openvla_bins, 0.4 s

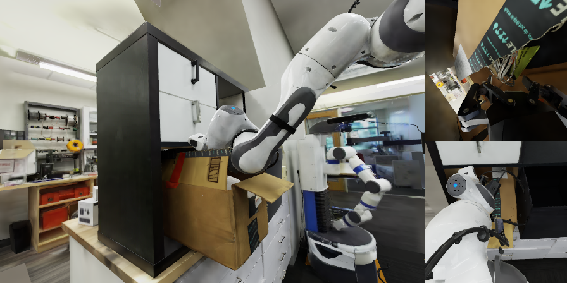R -70 174 644, -38 78 50, 21 60 -77, 85. Camera 356, -5 -100 6

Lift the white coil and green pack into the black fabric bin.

122 134 131 132 132 128 245
